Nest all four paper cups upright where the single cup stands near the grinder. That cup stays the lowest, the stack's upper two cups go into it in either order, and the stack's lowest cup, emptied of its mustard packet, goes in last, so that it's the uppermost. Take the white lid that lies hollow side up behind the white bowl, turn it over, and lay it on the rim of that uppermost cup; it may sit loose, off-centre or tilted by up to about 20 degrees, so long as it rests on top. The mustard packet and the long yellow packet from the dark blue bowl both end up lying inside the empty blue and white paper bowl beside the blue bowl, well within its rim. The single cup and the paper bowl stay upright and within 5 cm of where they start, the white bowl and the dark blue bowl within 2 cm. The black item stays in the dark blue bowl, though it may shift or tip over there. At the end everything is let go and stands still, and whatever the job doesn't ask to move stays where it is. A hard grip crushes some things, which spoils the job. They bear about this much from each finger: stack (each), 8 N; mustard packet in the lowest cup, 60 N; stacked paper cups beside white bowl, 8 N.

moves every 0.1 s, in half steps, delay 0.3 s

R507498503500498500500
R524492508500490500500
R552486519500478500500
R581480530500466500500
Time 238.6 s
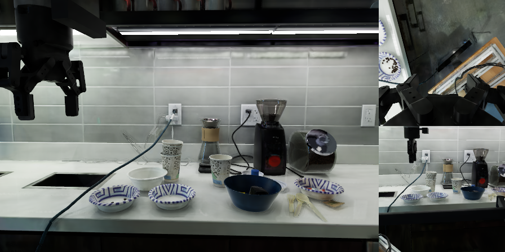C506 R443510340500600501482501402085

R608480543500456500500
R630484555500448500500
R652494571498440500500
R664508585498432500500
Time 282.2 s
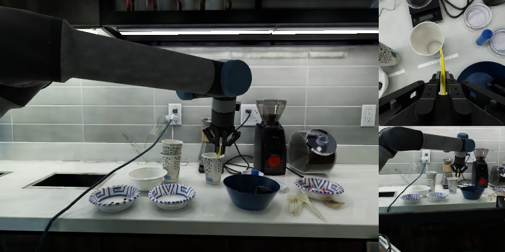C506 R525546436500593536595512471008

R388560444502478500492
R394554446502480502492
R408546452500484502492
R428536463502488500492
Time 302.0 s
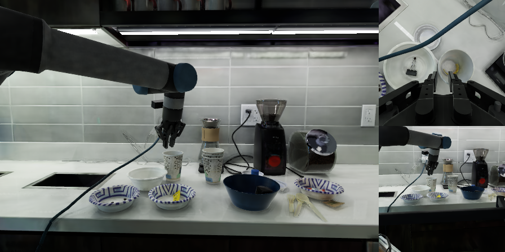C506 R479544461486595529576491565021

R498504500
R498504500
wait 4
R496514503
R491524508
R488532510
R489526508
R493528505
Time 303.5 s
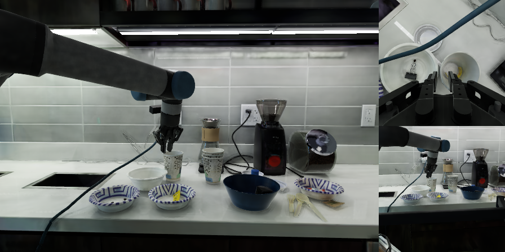C506 R477550463486595529575491565021

R497532505
R496536503
R498528502
R498516500
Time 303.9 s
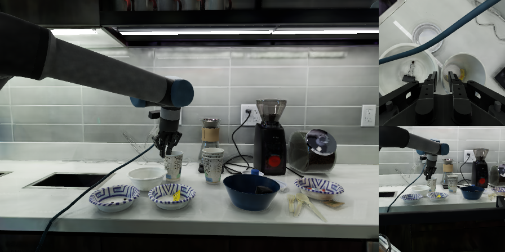C506 R475555464486595528575491565021

R500506502
R498504500500500500488
R500504500500500500488
R500502500500500500488
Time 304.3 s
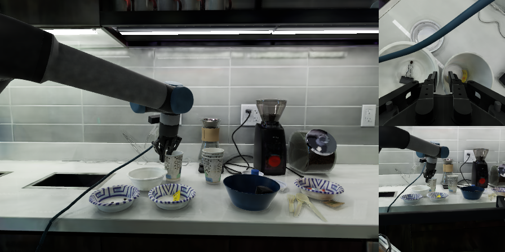C506 R475559464486595528575491565021

hold
hold
hold
hold
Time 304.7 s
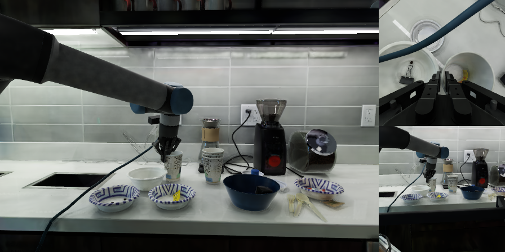C506 R475560464486595528575492566009

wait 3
R502500502512500488500
R505498503522500476500
R505494505530500466500
R505490505530500466500
R514482501520500476500
R522476496510500488500
R526468495502518498500
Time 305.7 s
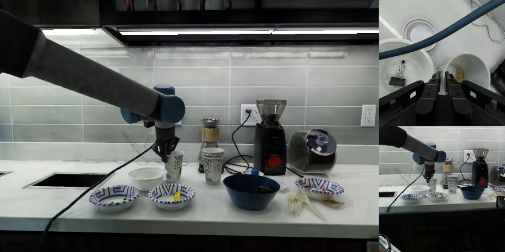C506 R476560465500591541572472563009

R519472492500534500500
R517476493500546500500
R515486493500544500500
R513492494502546500500
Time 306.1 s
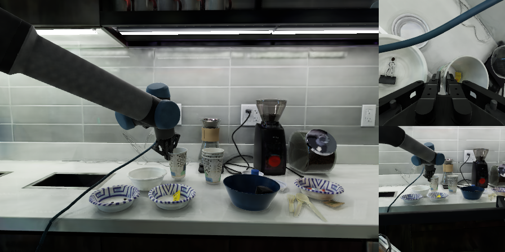C506 R479557465509588546573463557009

R513494492502546500500
R512496490500546500500
R512496490500544500500
R512496490500544500500
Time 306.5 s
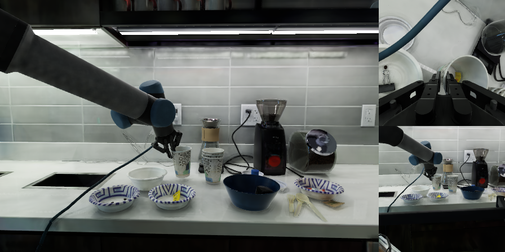C506 R483555464522588542586463534009

R512498490500546500500
R514500489500546500500
R514502489500546500500
R514502489500544500500
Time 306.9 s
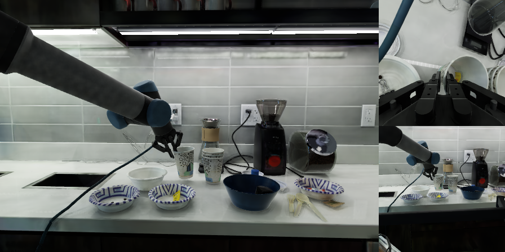C506 R485554462533588534592463508009

R515500491500544500500
R515500491500546500500
R515502493500546500500
R512502500498546500500
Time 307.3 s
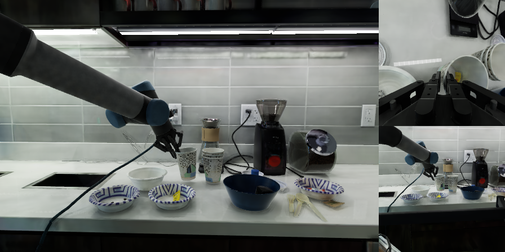C506 R488554460541588523591462482009

R509502506498544502500
R508502511500544502500
R508502511500546500500
R510502510500546500500
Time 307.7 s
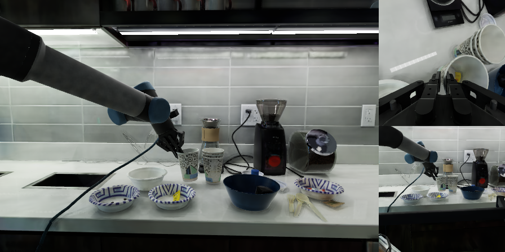C506 R491554459546588512583462459009

R510502510500546500500
R510506508502542502500
R507508507502538502500
R505510505503528504500
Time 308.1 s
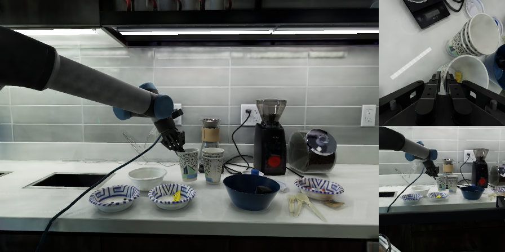C506 R493554461547588497566462435009

R505510505503524504500
R505510503503522504500
R507510503502522502500
R506510501500520502500
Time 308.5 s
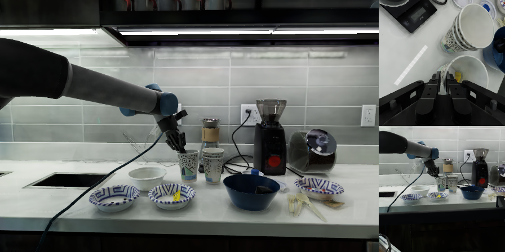C506 R494555463545589489551464421009

R506508501500514502500
R504506499500514502500
R504506499502512500500
R506506499502514500500
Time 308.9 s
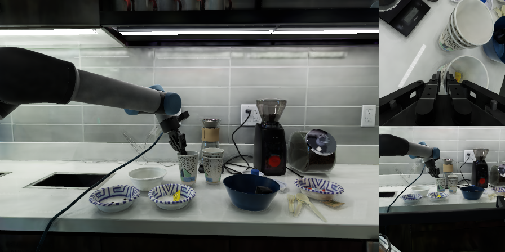C506 R495556463542589484540466415009

R506508499502512502500
R506506499500512502500
R506506497500512502500
R506506497500512500500
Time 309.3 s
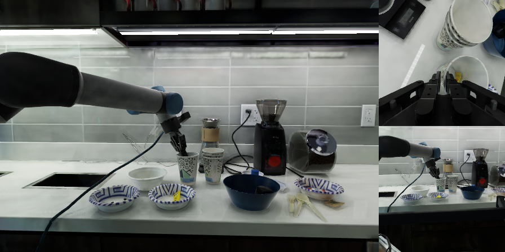C506 R496557464540590482534467412009

R506506499500510502500
R504508499502506502500
R504506497505502503500
R501508496506502501500
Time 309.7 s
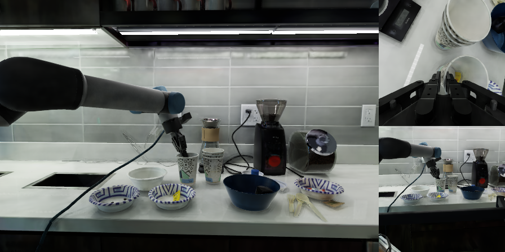C506 R496558464539590480528468409009

R503504495506502501500
R502502498
R502498498518500507513
R502494498532500510513
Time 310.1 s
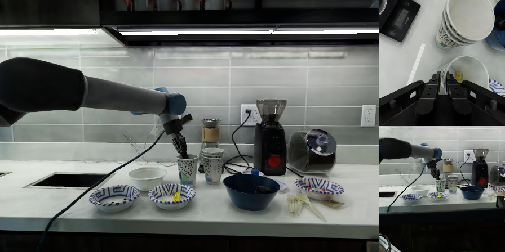C506 R496560464537591482526471408009

R502494498528500509512
R504492497513500502500
R504492497
R501496496
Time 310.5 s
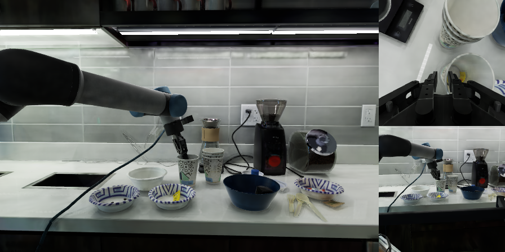C506 R496560464534594493527483405022

R499496496
R499496496
R502494498
R502496498
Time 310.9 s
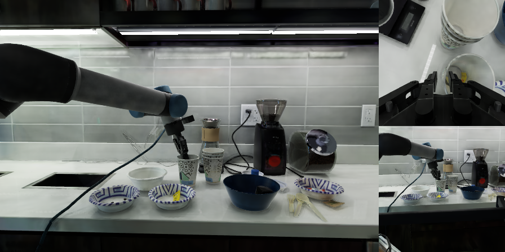C506 R496560464534594495527486405022

hold
hold
hold
hold
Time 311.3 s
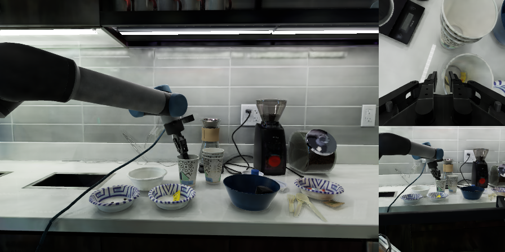C506 R497560464534594496527486405022

R500500500507500503500
R498500500511500504500
R498500500511500504487
R500500500504500501487
R500500500500500500487
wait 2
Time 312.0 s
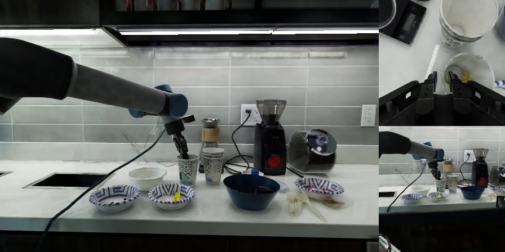C506 R496559464532595500527491404015

hold
hold
hold
hold
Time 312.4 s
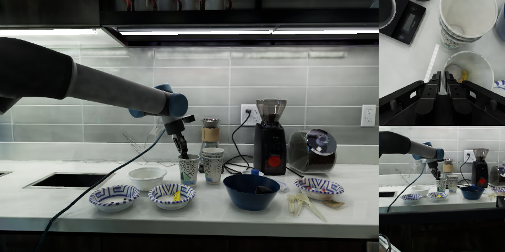C506 R496559464532595500527491404009

hold
R502494489513500504500
R506486479526500507500
R509482472532500510500
R509482472530500509500
R508488478521500506500
R508488476523500506500
R509488474525500505500
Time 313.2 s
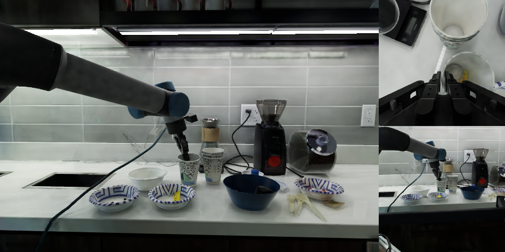C506 R497558461528595512528504404009

R509488472526500507500
R509490472526500507500
R509490472526500507500
R509492472523502506500
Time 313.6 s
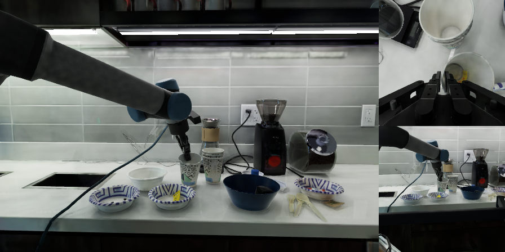C506 R498556457524593528527522406009

R509492472525502505500
R509496470528500507500
R510494466530500509500
R510496468530500509500
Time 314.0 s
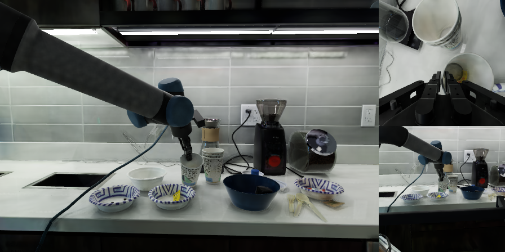C506 R499554453520589541526535410009

R510498468530500509500
R508500468532500508500
R510500468534500510500
R508500468539502511500
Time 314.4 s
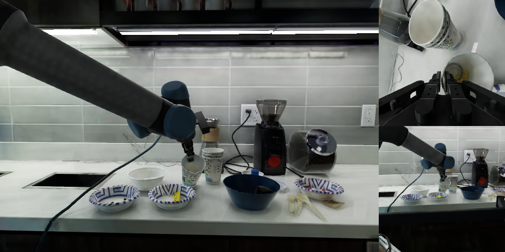C506 R501554448516582555523551417009

R508500476528500509500
R505504483530500509500
R504504489534500510500
R502502489545502514500
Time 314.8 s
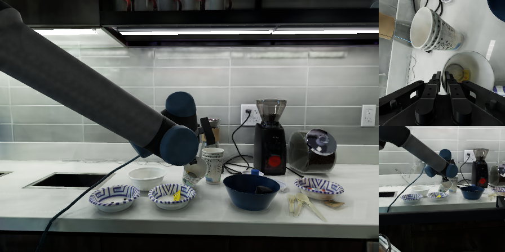C506 R502554443511567574519571432009

R501498496545502514500
R502488491543500514500
R504480487543500514500
R493482483532504510500
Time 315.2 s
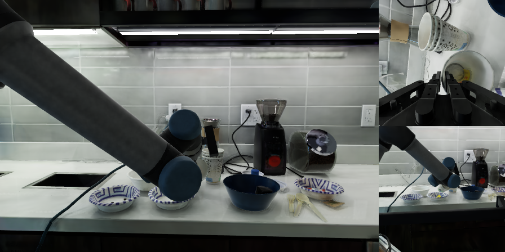C506 R503553441507549587515586451009

R481494483521508506500
R471498485513510504500
R471500485513510504500
R473500487511510504500
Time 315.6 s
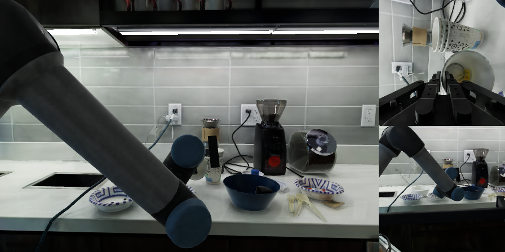C506 R502549440506527596508596473009

R473502487511510502500
R471500487511510502500
R469500487513510504500
R468500490511510504500
